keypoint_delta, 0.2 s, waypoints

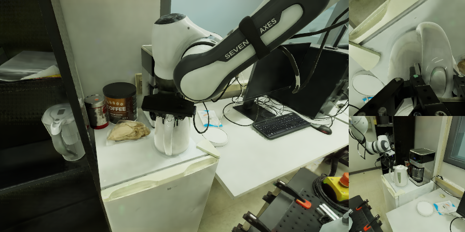R 13 353 493, 6 97 23, -99 2 16, 33. Camera 659, 4 55 84, 100 -7 0

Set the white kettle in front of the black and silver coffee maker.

R500503500462502506527499495
